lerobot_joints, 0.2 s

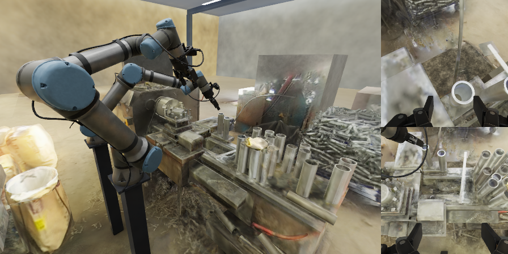R joints -73 -54 -110 -79 84 15, 370 -334 1352, 49 2 -87, 1 -100 -1, 88. L joints -110 -132 -64 -41 85 9, 786 -169 1125, 49 -29 -82, -51 -86 0, 64. Camera -240 -1058 1496, 60 71 -37, 76 -64 0
{"right_j1.pos": -72.5, "right_j2.pos": -53.7, "right_j3.pos": -110.2, "right_j4.pos": -78.6, "right_j5.pos": 83.8, "right_j6.pos": 15.1, "right_grip.pos": 100, "left_j1.pos": -109.7, "left_j2.pos": -132.0, "left_j3.pos": -63.9, "left_j4.pos": -41.3, "left_j5.pos": 84.9, "left_j6.pos": 9.1, "left_grip.pos": 73}

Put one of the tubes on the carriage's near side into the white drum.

{"right_j1.pos": -72.5, "right_j2.pos": -53.7, "right_j3.pos": -110.2, "right_j4.pos": -78.6, "right_j5.pos": 83.8, "right_j6.pos": 15.1, "right_grip.pos": 100, "left_j1.pos": -111.6, "left_j2.pos": -133.9, "left_j3.pos": -62.9, "left_j4.pos": -39.9, "left_j5.pos": 85.9, "left_j6.pos": 7.7, "left_grip.pos": 73}
